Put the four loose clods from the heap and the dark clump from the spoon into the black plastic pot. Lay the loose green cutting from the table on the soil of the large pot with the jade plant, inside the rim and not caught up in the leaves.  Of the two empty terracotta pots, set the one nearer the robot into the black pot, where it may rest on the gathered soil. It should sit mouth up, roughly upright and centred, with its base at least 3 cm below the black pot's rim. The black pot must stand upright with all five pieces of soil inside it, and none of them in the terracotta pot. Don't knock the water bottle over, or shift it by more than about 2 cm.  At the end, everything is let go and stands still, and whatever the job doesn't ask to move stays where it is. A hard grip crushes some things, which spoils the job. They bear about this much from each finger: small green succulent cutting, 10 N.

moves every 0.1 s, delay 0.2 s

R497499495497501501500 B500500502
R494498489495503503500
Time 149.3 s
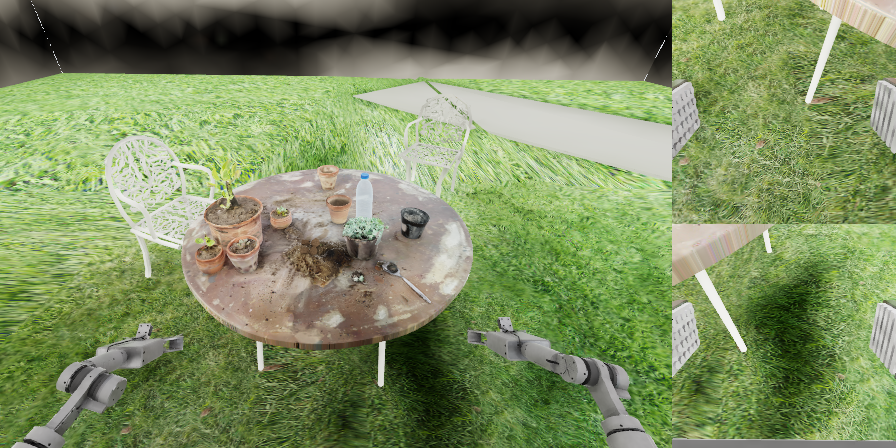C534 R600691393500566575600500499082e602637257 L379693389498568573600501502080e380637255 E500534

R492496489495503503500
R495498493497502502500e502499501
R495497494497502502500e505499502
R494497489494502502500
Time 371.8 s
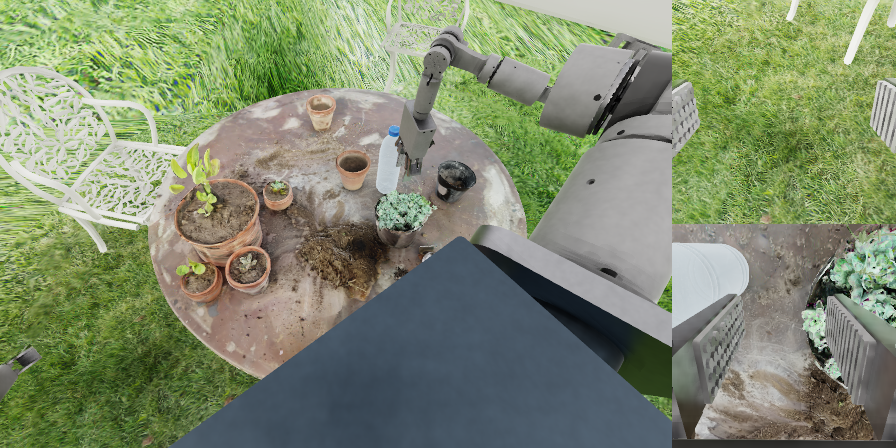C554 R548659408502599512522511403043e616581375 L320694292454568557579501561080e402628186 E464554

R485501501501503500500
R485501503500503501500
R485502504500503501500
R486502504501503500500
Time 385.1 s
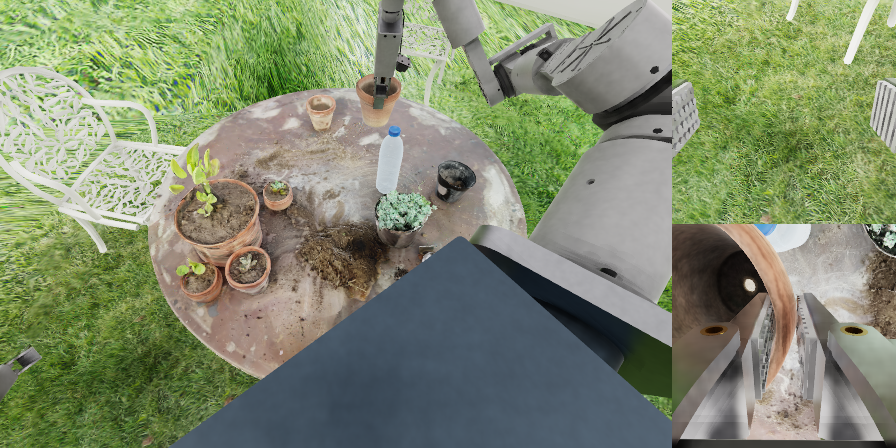C554 R529615423502599517493517402012e578580389 L320694292454568557579501561080e402628186 E464554

R514497499
R514497498
R514497498
R514497499
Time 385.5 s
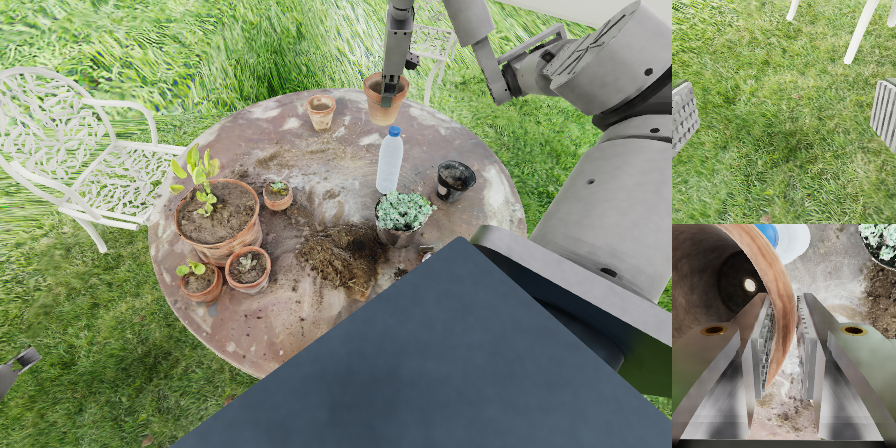C554 R533613422502599517493517402012e582580389 L320694292454568557579501561080e402628186 E464554

R514497499
R510498499
R510500499
R513501499
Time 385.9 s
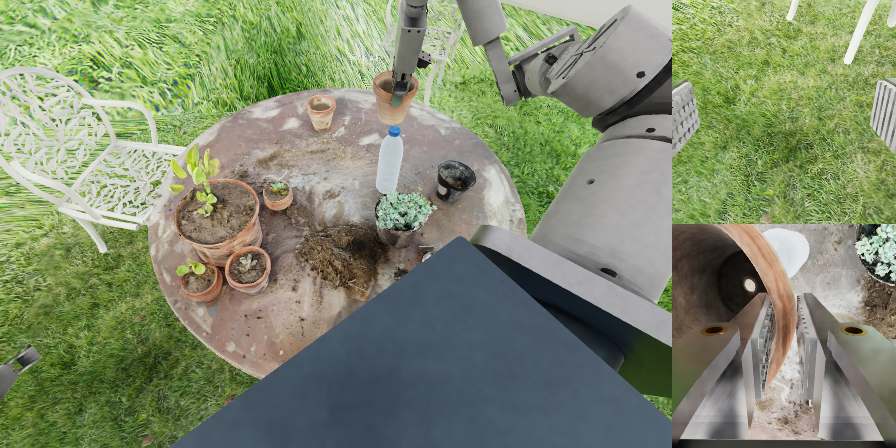C554 R539612422502599517493517402012e586580388 L320694292454568557579501561080e402628186 E464554

R515501499
R514501498
R514501498
R515501499
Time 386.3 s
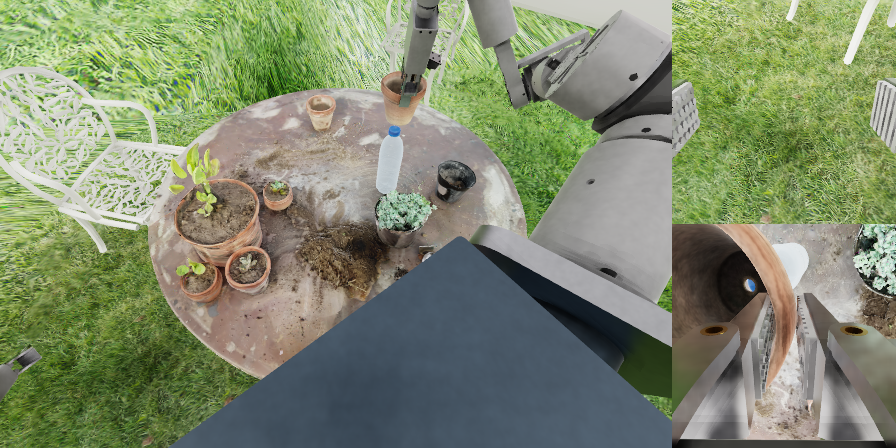C554 R544612421502599517493517402012e590581387 L320694292454568557579501561080e402628186 E464554

R515501499
R510501499
R510502499
R513503498
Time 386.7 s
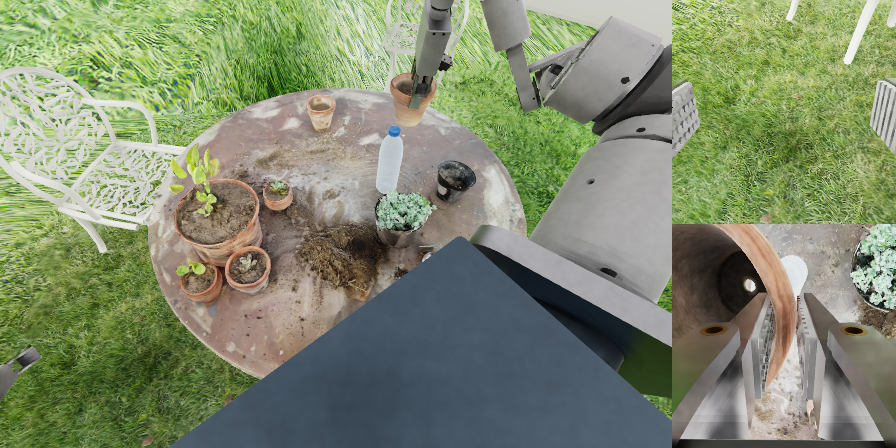C554 R550613421502599517493517402012e595582385 L320694292454568557579501561080e402628186 E464554

R514504498
R514504498
R514504498
R514504498
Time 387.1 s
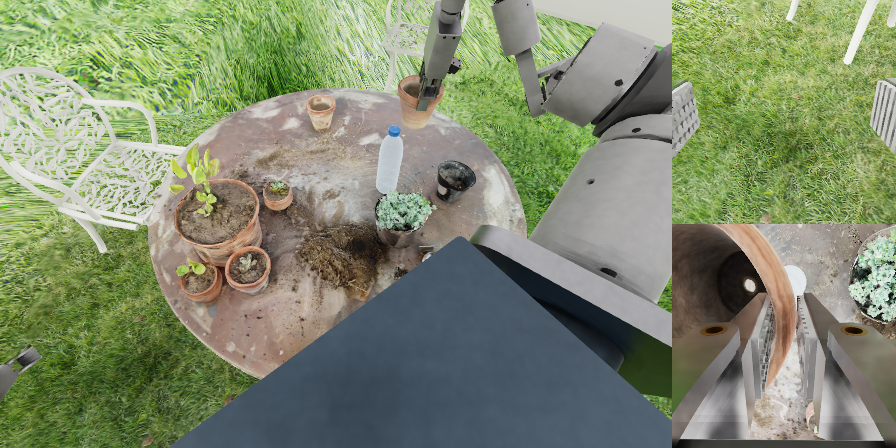C554 R555614420502599517493517402012e599583383 L320694292454568557579501561080e402628186 E464554

R514504499
R510503499
R509504499
R511506499
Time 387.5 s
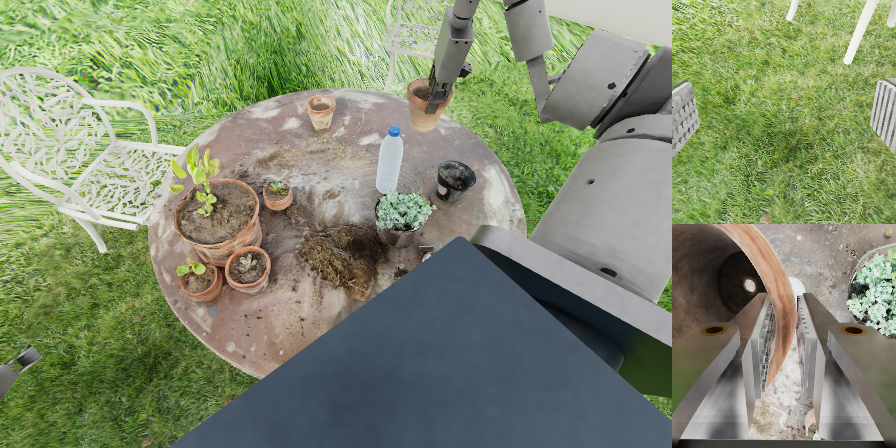C554 R560616419502599517493517402012e604584380 L320694292454568557579501561080e402628186 E464554

R513507498
R513507498
R513507498
R512507498
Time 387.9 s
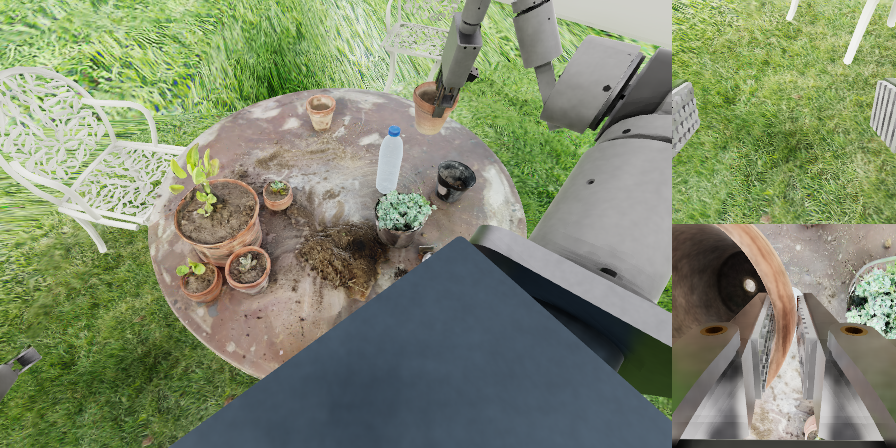C554 R565618419502599517493517402012e608586378 L320694292454568557579501561080e402628186 E464554

R513507498
R509505499
R508506499e512499493
R510508498e514500491
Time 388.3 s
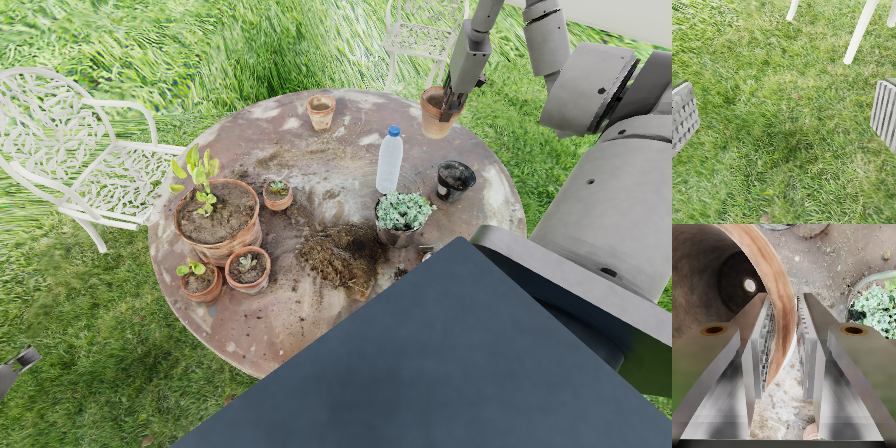C554 R570621418502599517493517402012e612588374 L320694292454568557579501561080e402628186 E464554

R513509498
R511509498
R511510498
R511510498
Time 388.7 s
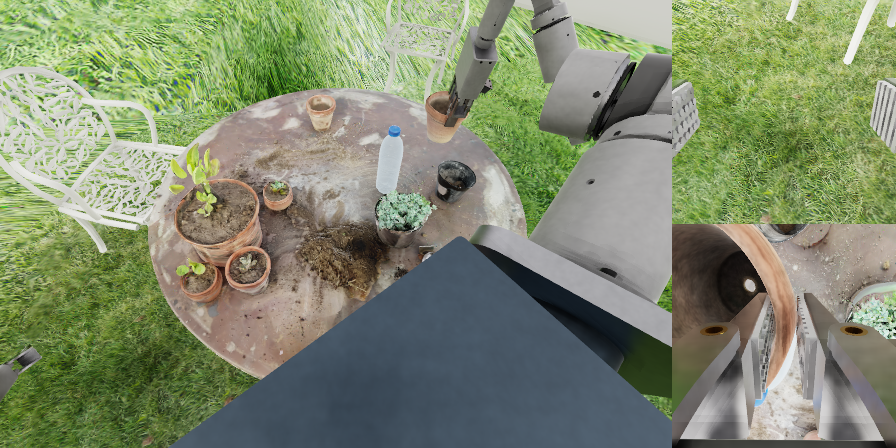C554 R574624418502599517493517402012e616588371 L320694292454568557579501561080e402628186 E464554

R511509498
R508506499
R507507499e511497492
R508510499e513498490
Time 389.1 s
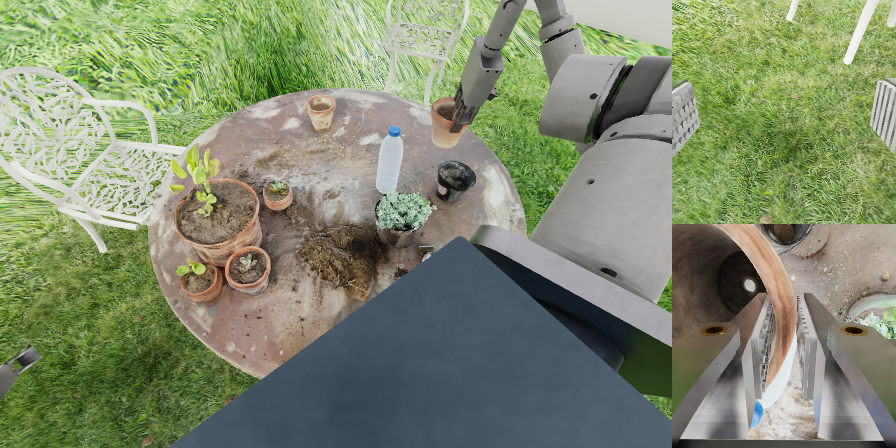C554 R578628417502599517493517402012e620590366 L320694292454568557579501561080e402628186 E464554

R511511498
R511511498
R510511498
R510511498
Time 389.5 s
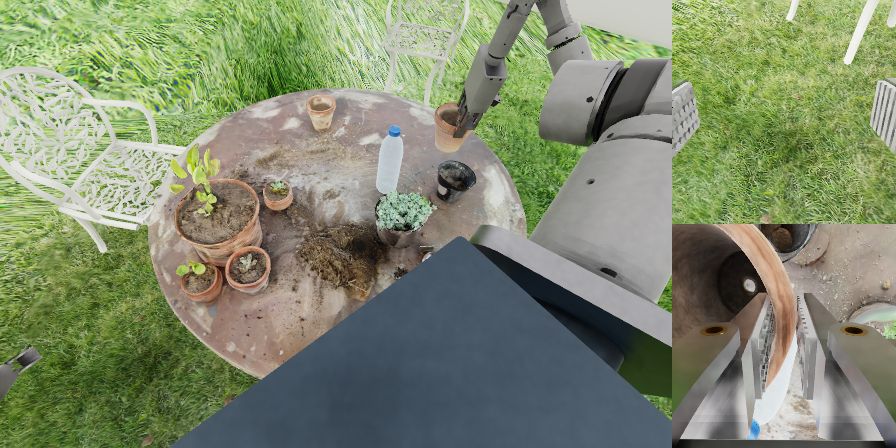C554 R581631417502599517493517402012e624590363 L320694292454568557579501561080e402628186 E464554

R510511498
R507508499e510496493
R507508499e511495493
R510510498
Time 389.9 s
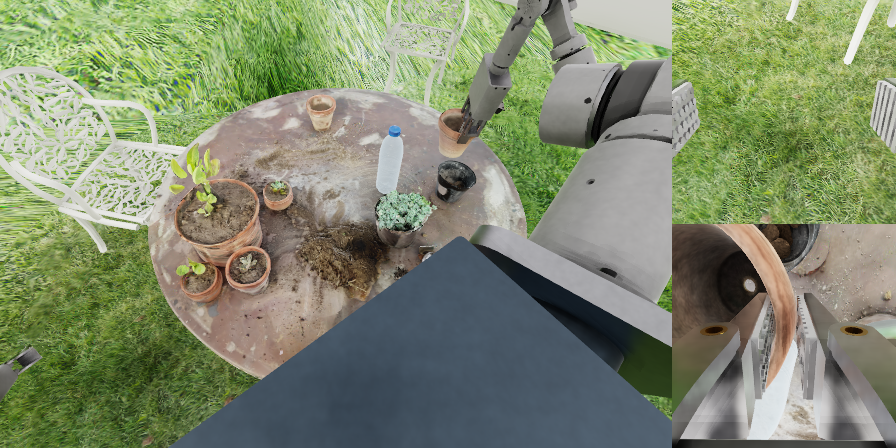C554 R585636417502599517493517402012e626592358 L320694292454568557579501561080e402628186 E464554

R509511498
R509511498
R509511498
R509511498e509497491
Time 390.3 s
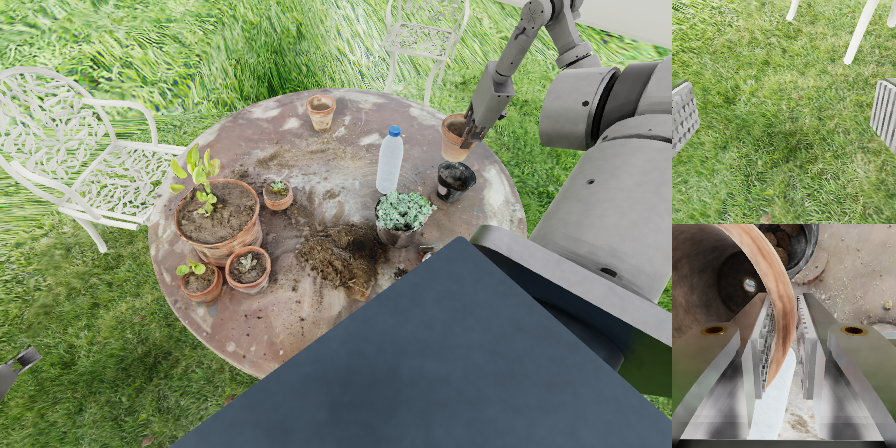C554 R588640416502599517493517402012e630591355 L320694292454568557579501561080e402628186 E464554

R509509499e510495492
R508508499
R506508499
R505507499
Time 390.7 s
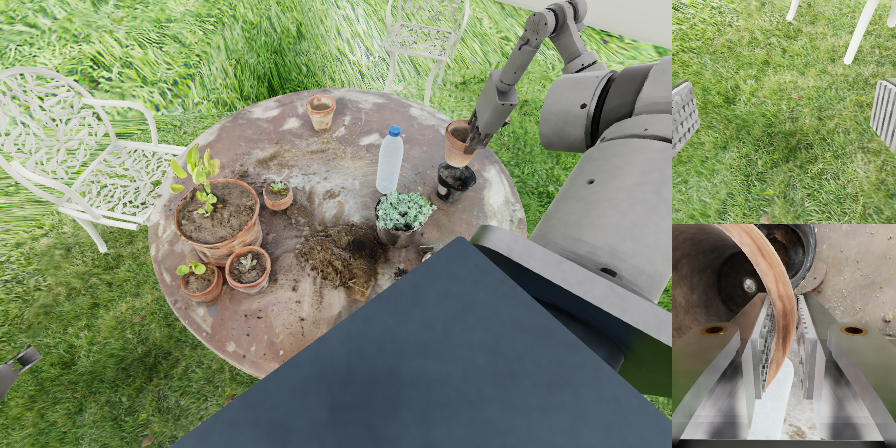C554 R592644416502599517493517402012e633591351 L320694292454568557579501561080e402628186 E464554

R505507499
R504506500
R504506500e506495497
R503505500e507494497
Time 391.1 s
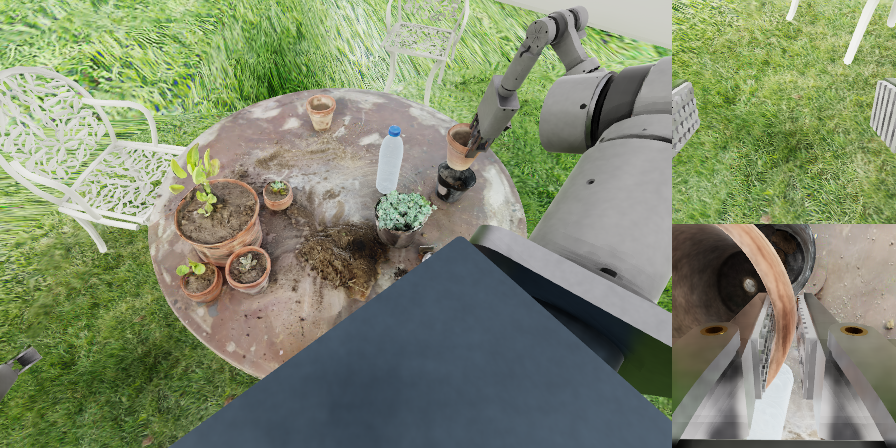C554 R594647416502599517493517402012e634592349 L320694292454568557579501561080e402628186 E464554

R504505499
R503504499
R503504499
R503504500
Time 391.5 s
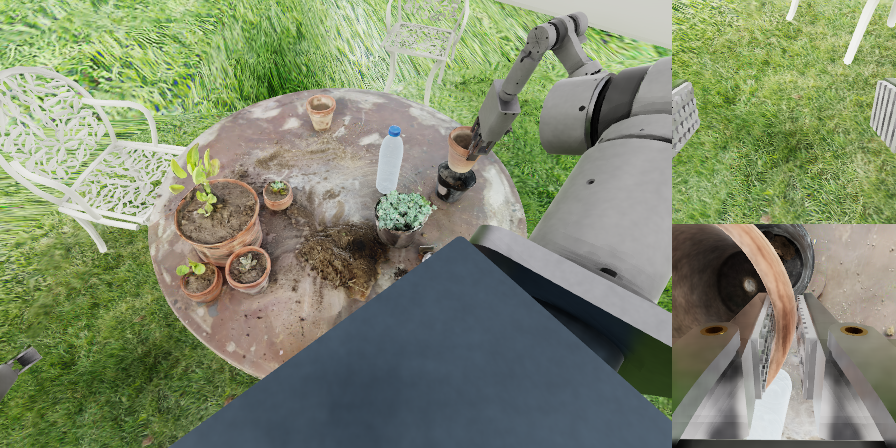C554 R595649415502599517493517402012e636591347 L320694292454568557579501561080e402628186 E464554

R502503500
R502503500
R502503500e505495499
R502503500e505494499
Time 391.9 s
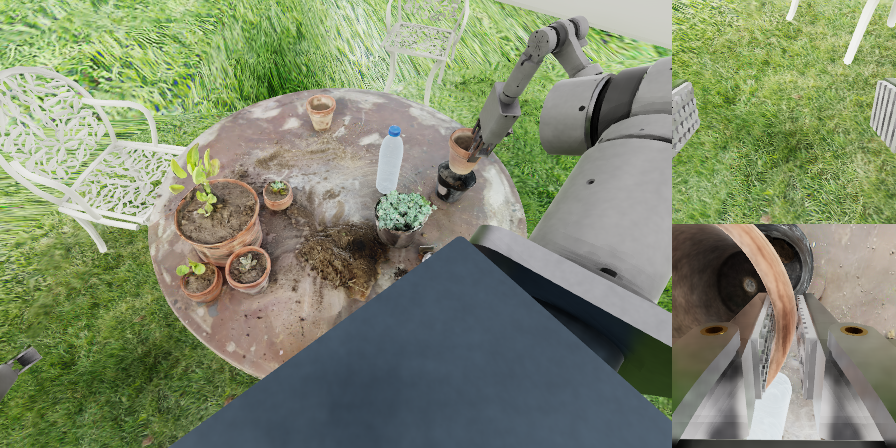C554 R596651415502599517493517402012e636591346 L320694292454568557579501561080e402628186 E464554

R503503500
R502504500
R502504500
R502503499
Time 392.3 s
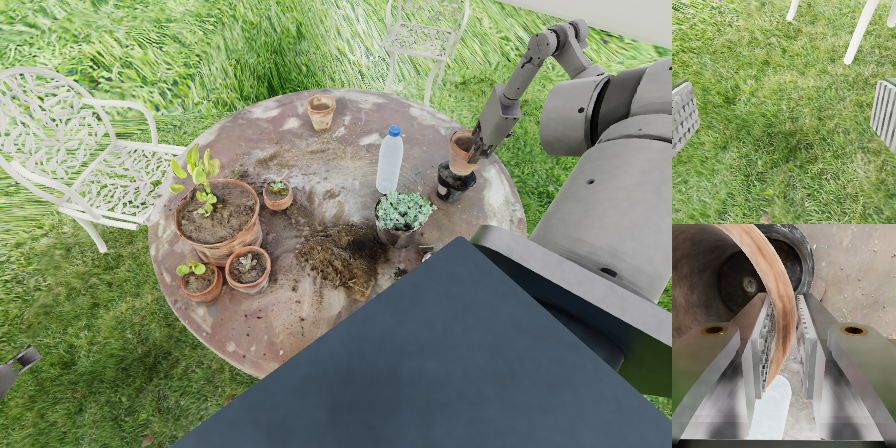C554 R597652416502599517493517402012e637590346 L320694292454568557579501561080e402628186 E464554

R502502499
hold
hold
hold
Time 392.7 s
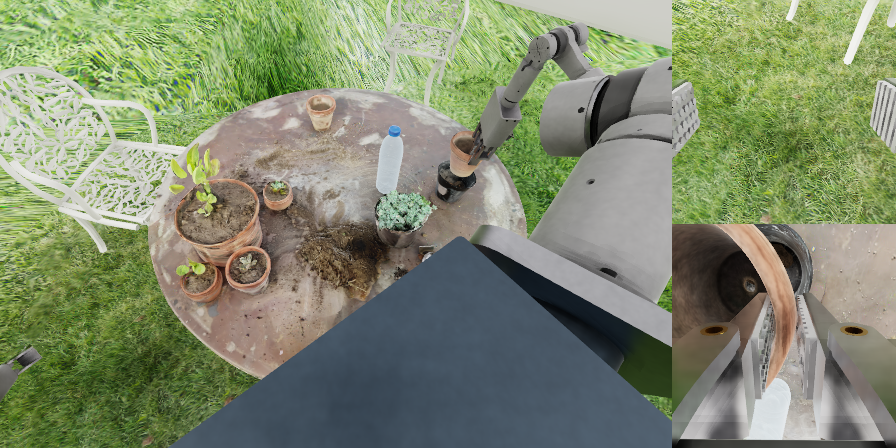C554 R598653415502599517493517402012e638590345 L320694292454568557579501561080e402628186 E464554

hold
R500506501
R500512502
R500515501
R499514501
R499511501
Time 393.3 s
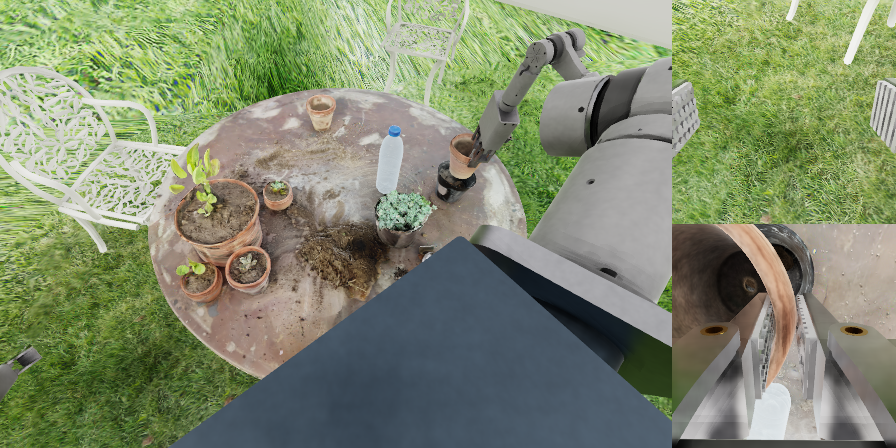C554 R598656416502599517493517402012e637591344 L320694292454568557579501561080e402628186 E464554

R500510500
R500510500
R499510500
R499509499
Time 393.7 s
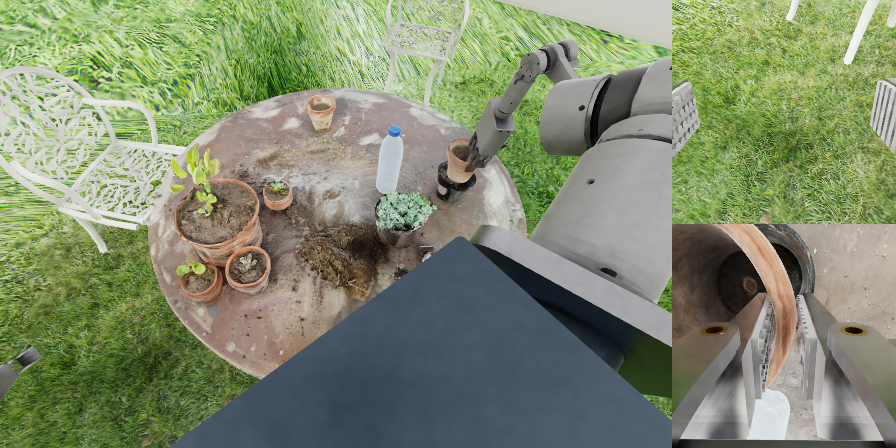C554 R598662416502599517493517402012e636593343 L320694292454568557579501561080e402628186 E464554

R500508499
R500508500
R500507500
R500506500
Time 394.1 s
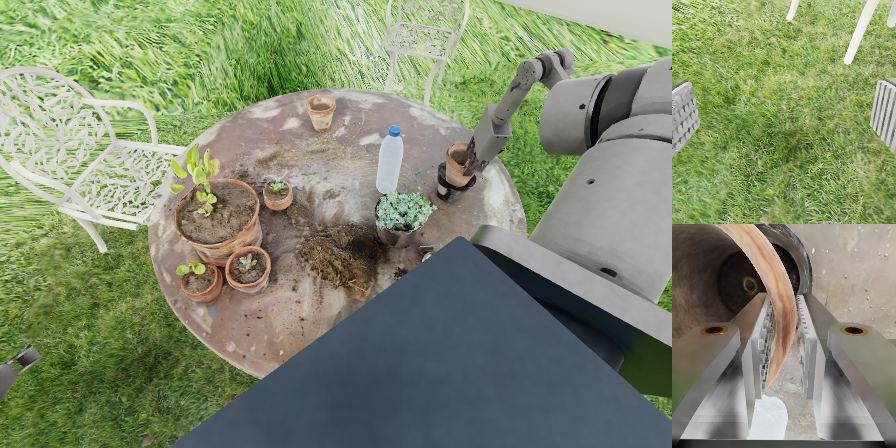C554 R598665416502599517493517402012e636594342 L320694292454568557579501561080e402628186 E464554

R500504500
R499504500
R499504500
R500504500
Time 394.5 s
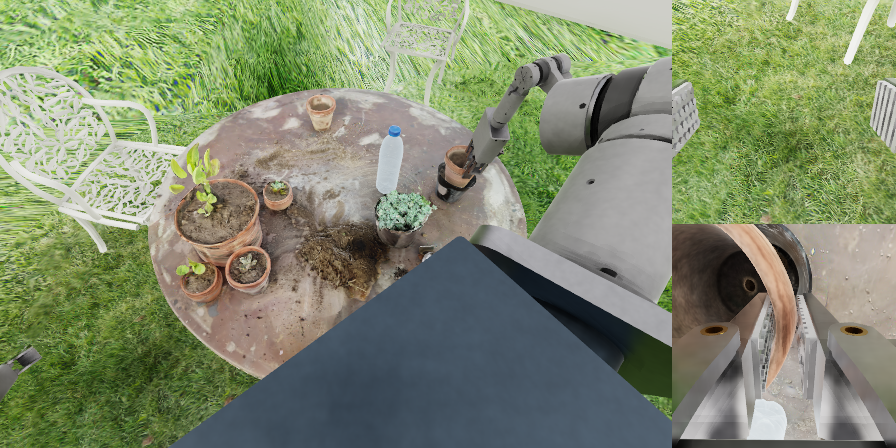C554 R598667416502599517493517402012e635595341 L320694292454568557579501561080e402628186 E464554

R500504500
R500504500
R500504500
R500504500
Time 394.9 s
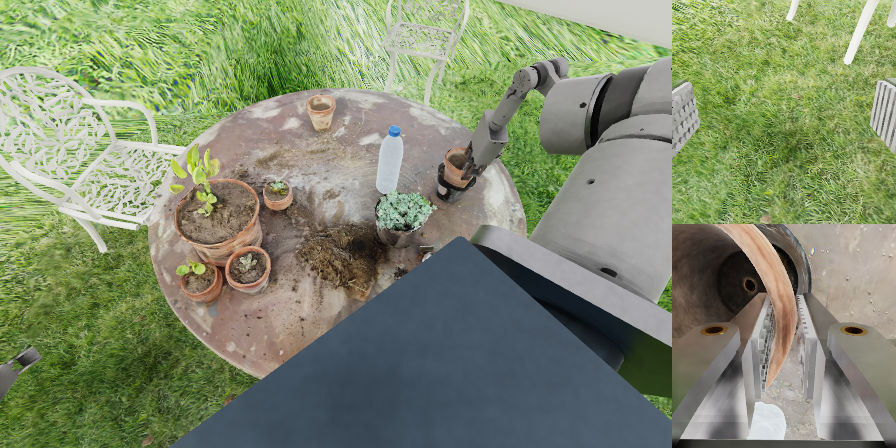C554 R598669416502599517493517402012e635596341 L320694292454568557579501561080e402628186 E464554

R499504500
R500504500
R500504500
R500504500
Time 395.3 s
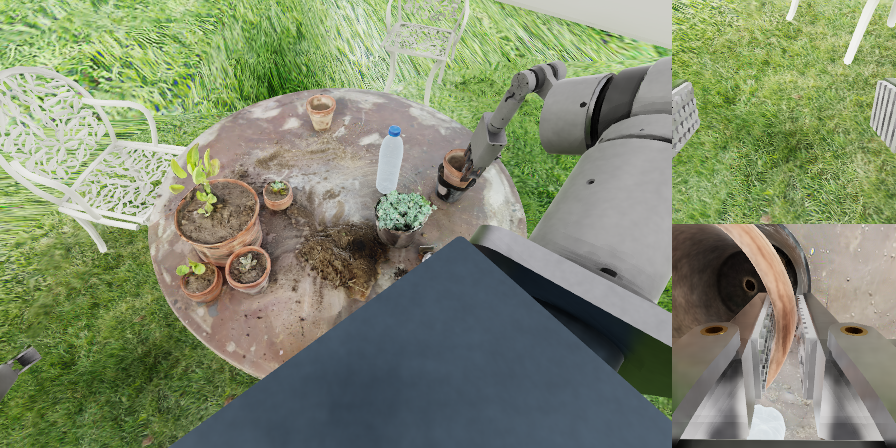C554 R598671416502599517493517402012e635596341 L320694292454568557579501561080e402628186 E464554

R499503500
R500502500500500500520
R500501500500500500520
R500500500500500500517
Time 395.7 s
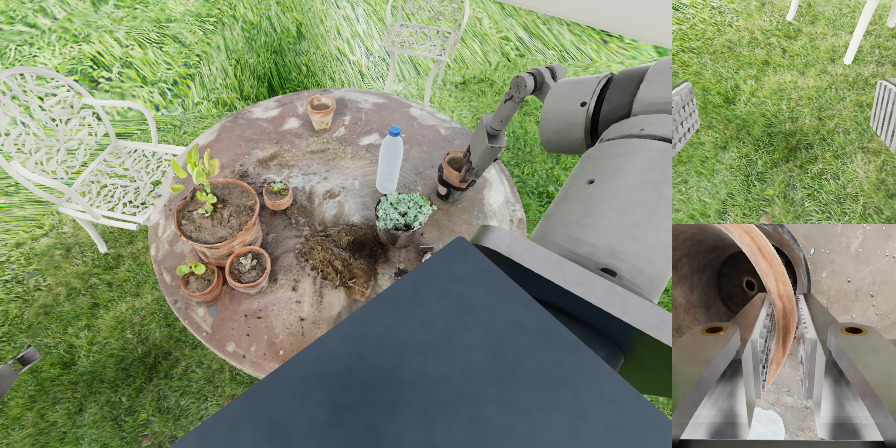C554 R598672416502599517493517402013e634597340 L320694292454568557579501561080e402628186 E464554

R500500500500500500505
hold
hold
hold
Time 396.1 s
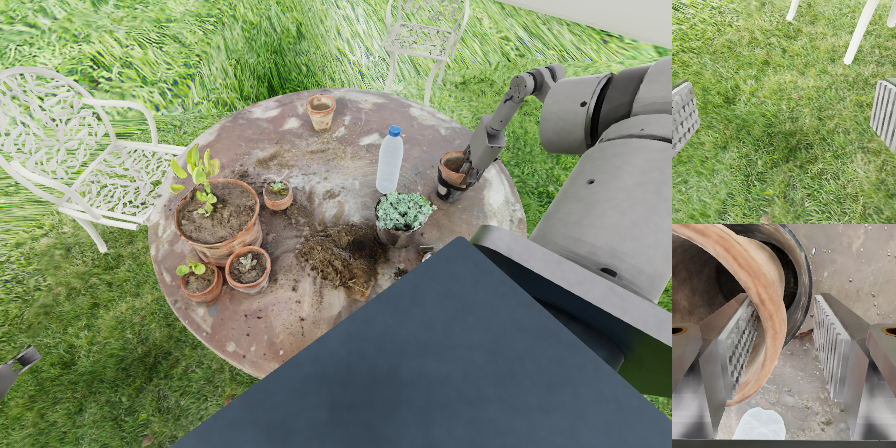C554 R598672416502599517493517402030e634597340 L320694292454568557579501561080e402628186 E464554

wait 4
R500500500500500500525
R500500500500500500525
R500500500500500500520
R500500500500500500506
hold
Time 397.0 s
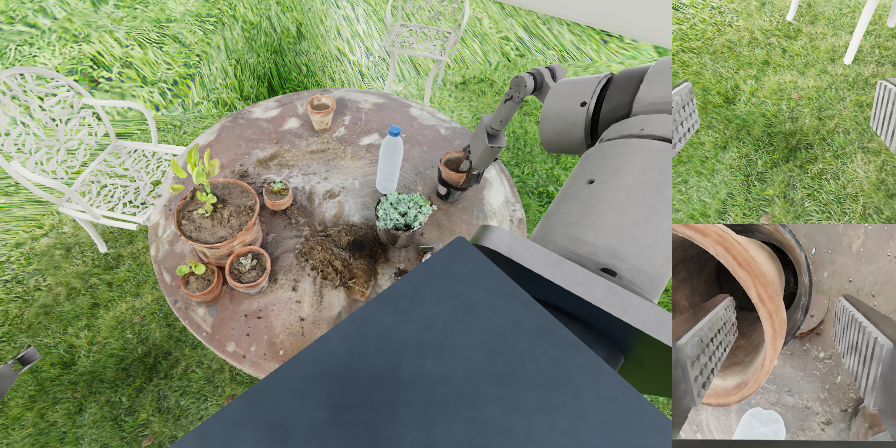C554 R598672416502599517493517402052e634597340 L320694292454568557579501561080e402628186 E464554

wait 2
R500494499
R500488498
R500488499
R500488498
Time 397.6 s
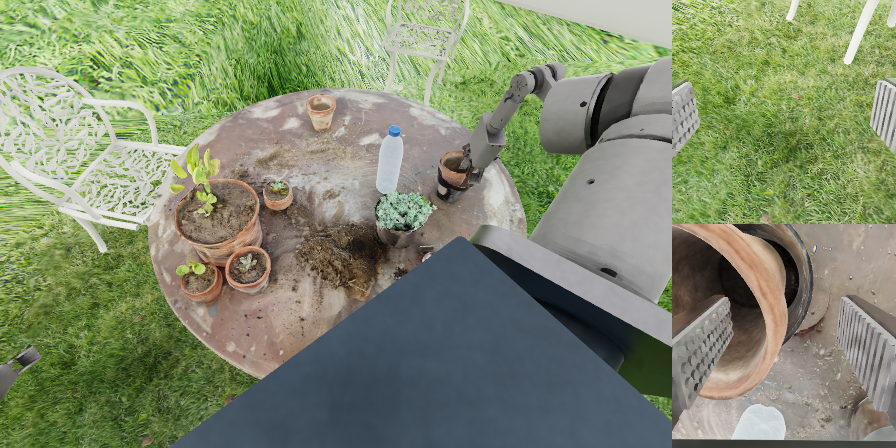C554 R598670416502599517494517402054e634596341 L320694292454568557579501561080e402628186 E464554

R500487498
R500486498
R500486498
R500492499
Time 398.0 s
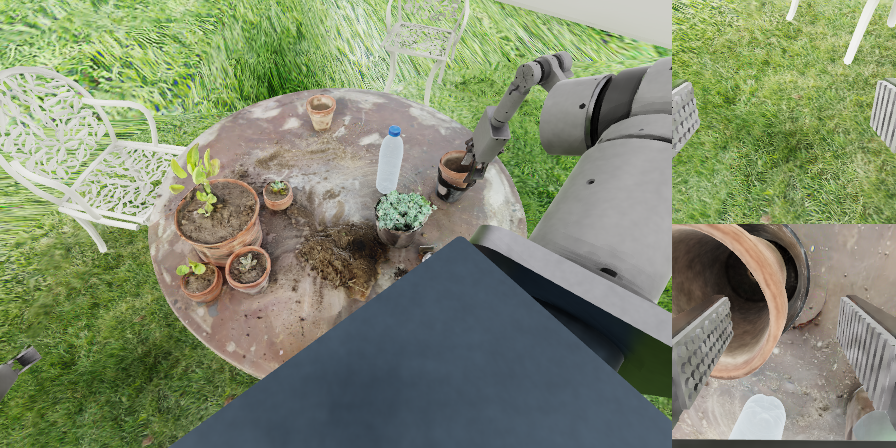C554 R598665415502599517494517402054e636595341 L320694292454568557579501561080e402628186 E464554

R500498500
hold
hold
R499500494499498500493
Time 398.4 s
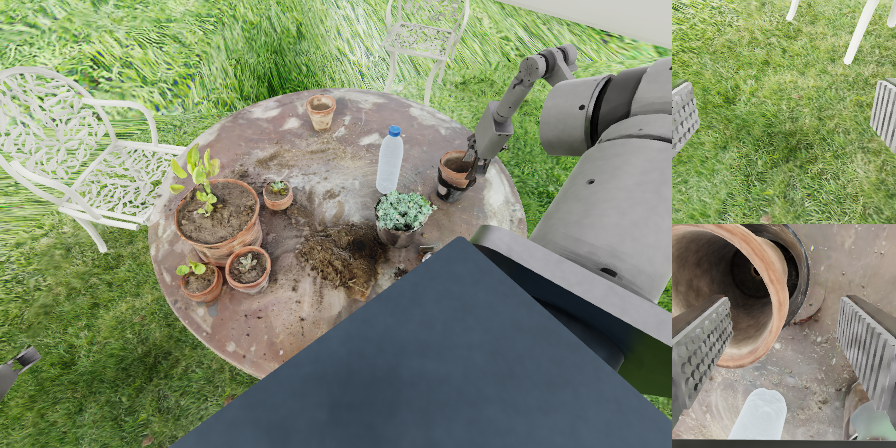C554 R597662415502598517494518402054e637594341 L320694292454568557579501561080e402628186 E464554

R498500489499497500493
R498500486499496499486
R497500486499496499486
R497500486499496500486
R499500491500498500486
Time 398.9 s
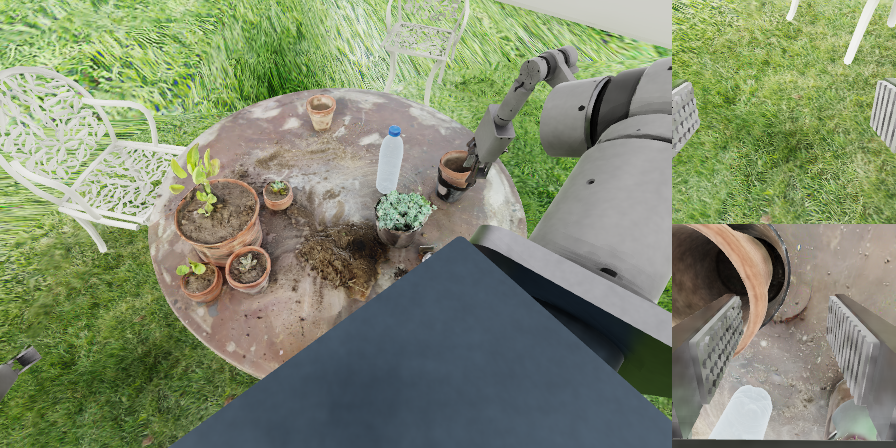C554 R597662410502599516498516401041e638593340 L320694292454568557579501561080e402628186 E464554

R499500491500498499486
R497500488499497499487
R497500486499496500494
R497500486499496500500
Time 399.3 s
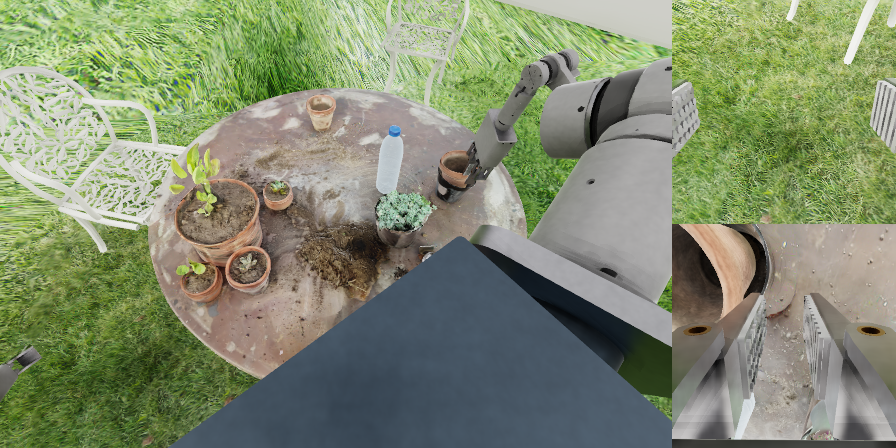C554 R596661406502599516503516401017e639593337 L320694292454568557579501561080e402628186 E464554

R498501486499496499500
R497500486499496499500
R497500486499496500500
R498500492
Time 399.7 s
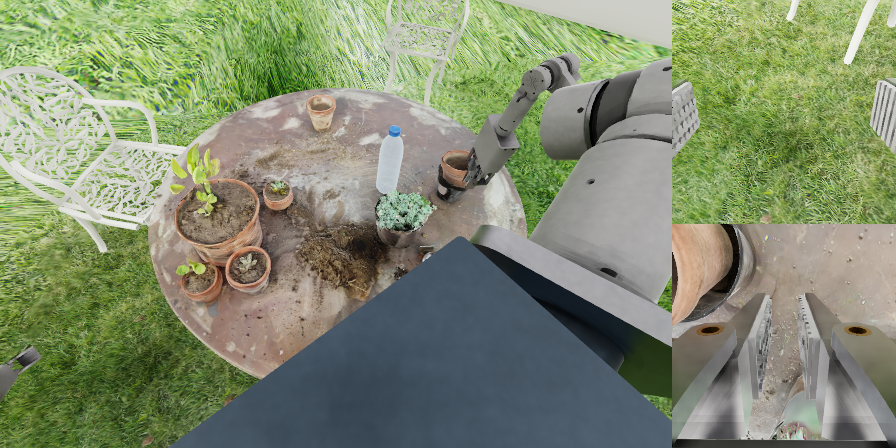C554 R594661400502599514508514401014e640593335 L320694292454568557579501561080e402628186 E464554

R498501491499498500500
R497500488499497499500
R496500486499496499500
R496500486499496500500
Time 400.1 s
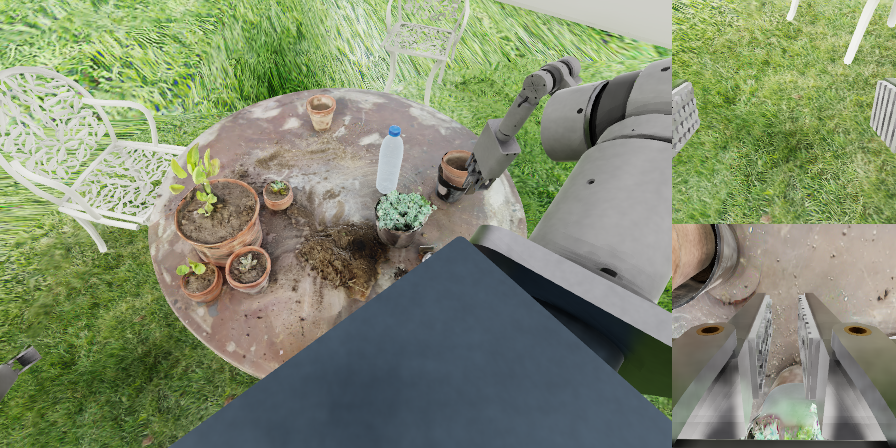C554 R593662396501599513512513402014e641593333 L320694292454568557579501561080e402628186 E464554

R496501486499497500500
R496501486499496500500
R496500486499496500500
R498498491
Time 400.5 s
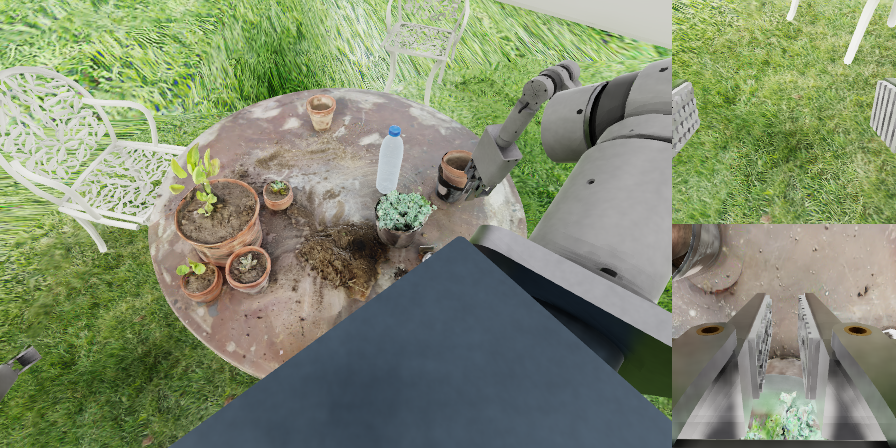C554 R592662390501599512517511402014e642592330 L320694292454568557579502561080e402627186 E464554

R497498491499498499500
R495500489500496499500 L500503500
R494498486500496500500e492486483 L501504499
R494498485499497500500e492487484 L501504500
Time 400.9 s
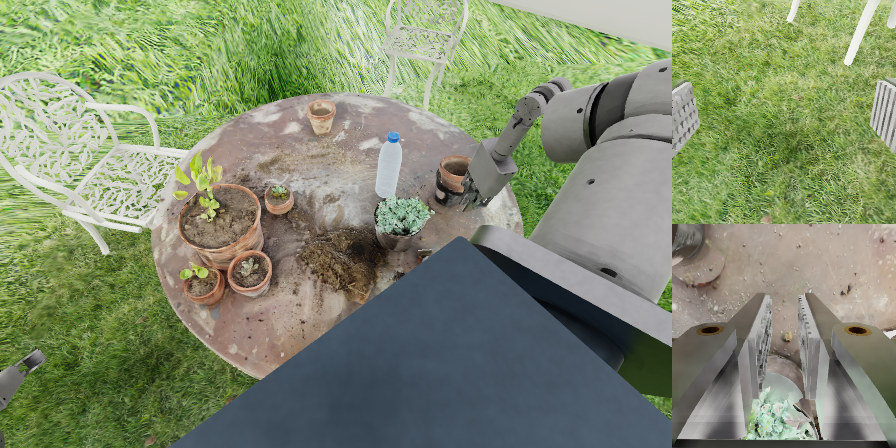C555 R591667381502599510521510403014e641593322 L319698289455568558579502561080e401626184 E464554

R493498485499497500500 L502505500
R494498486499496500500 L502507500
R494499486499496500500 L502509500
R496499491 L502509500
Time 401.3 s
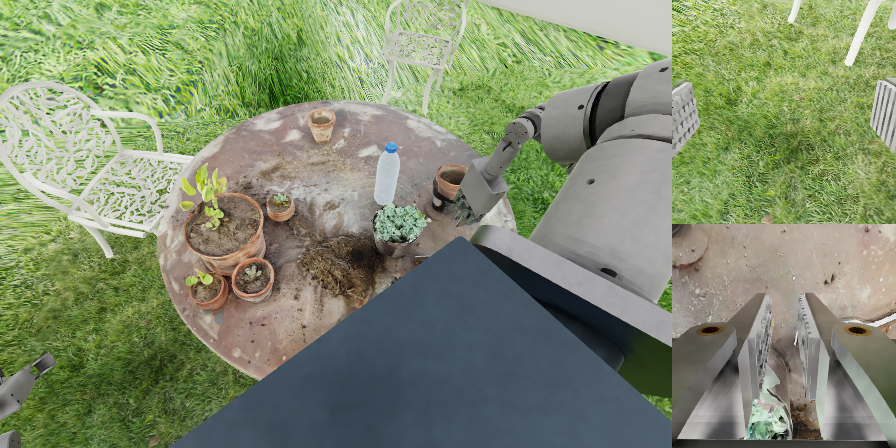C555 R587680371501600510525509403014e637601311 L316710290455568558580502559080e397631187 E464554

R495500492499497500500 L502508501
R493503490499496499500 L502509501
R492503488499496499500 L502507500
R492502488499496500500 L502504500
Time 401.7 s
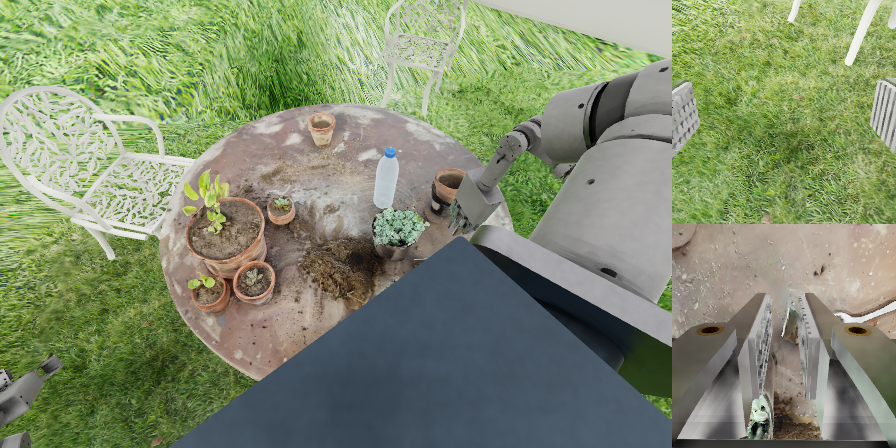C555 R587687370502600508531507405014e639604313 L319717290455568558580502561080e402632191 E464554

R492502488499496500500 L501504500
R491503489499496500500 L501504500
R491503488499496500500 L501504501
R492505490499495500500e494502495 L501504500
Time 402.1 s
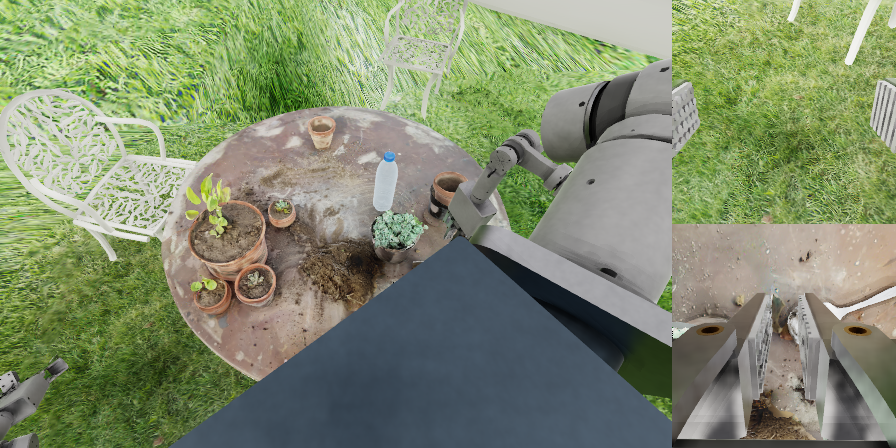C555 R583688370501600507536506407014e636602315 L318717293455568558580502561080e401629197 E464554

R491507491498495500500 L501502500
R491509492499496500500 L501503500
R491509492499496500500 L501503500
R491508492499496500500 L500503500
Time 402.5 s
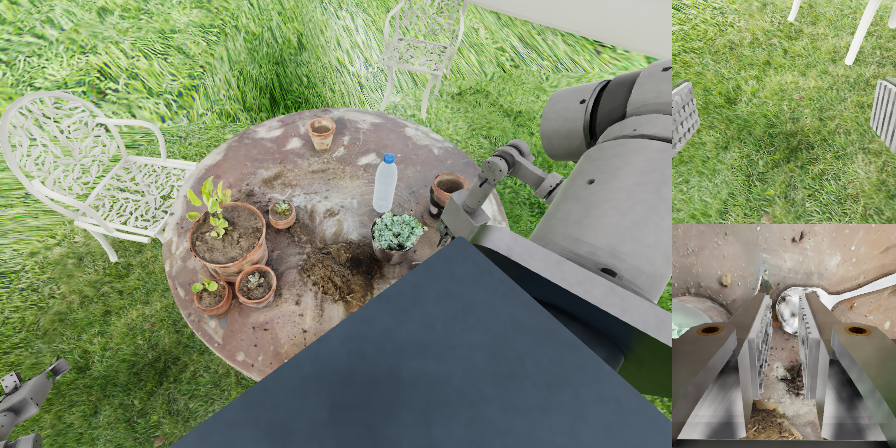C555 R579693366501600506542505410014e634604314 L318719293455568558580502561080e401629198 E464554

R491508493499496500500
R492509492499496500500
R495505496
R495506496499498500500
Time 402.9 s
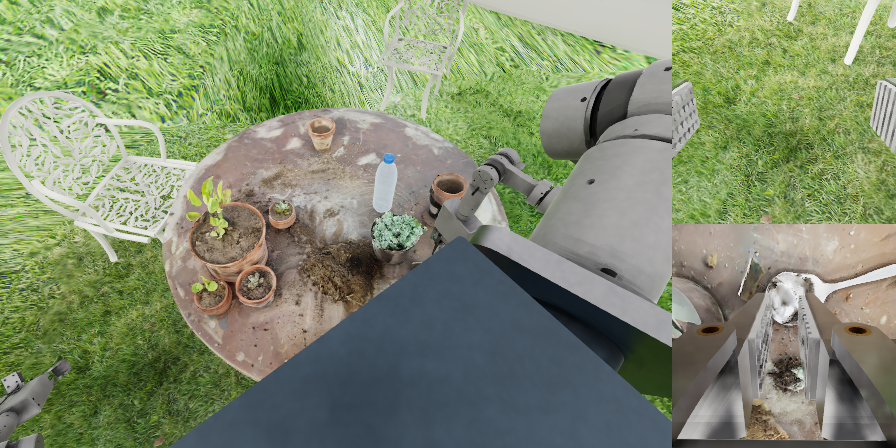C555 R576697362501600504548503412014e632606314 L319720293455568558580501561080e401629198 E464554

R493509495499497500500
R492511495499496501500
R492511495499496501500
R493510495499496500500
